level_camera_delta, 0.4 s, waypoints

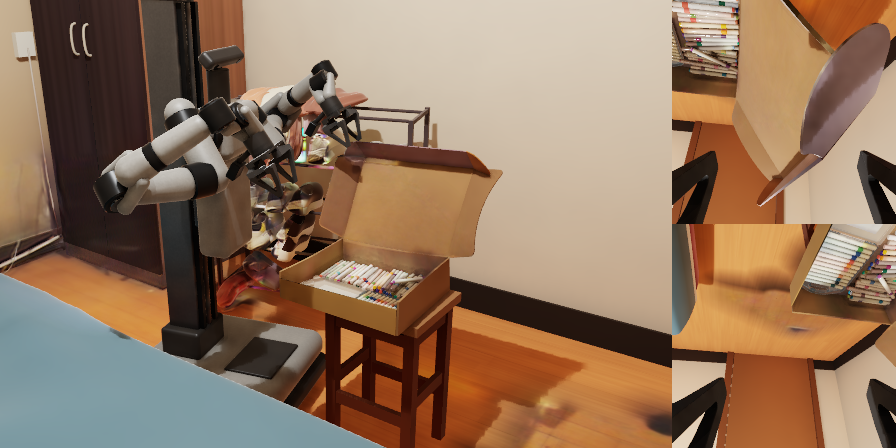R -115 471 1552, 54 84 -11, 29 -6 95, 89. L 47 471 1998, 53 82 -21, 37 1 93, 89. Camera 829, 0 34 94, 100 0 0

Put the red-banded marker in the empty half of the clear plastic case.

R509501496509506500500
